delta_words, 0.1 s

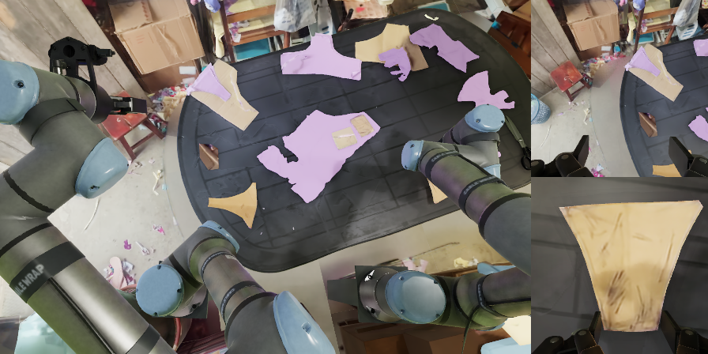R 555 976 381, 6 100 0, -89 6 -44, 67. L -316 588 359, 0 89 46, 100 1 0, 87. Camera 1026, 0 95 32, 100 0 0

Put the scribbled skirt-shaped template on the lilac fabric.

R left 2 up 2 away 1 tipaway 0 close 5 L open 1
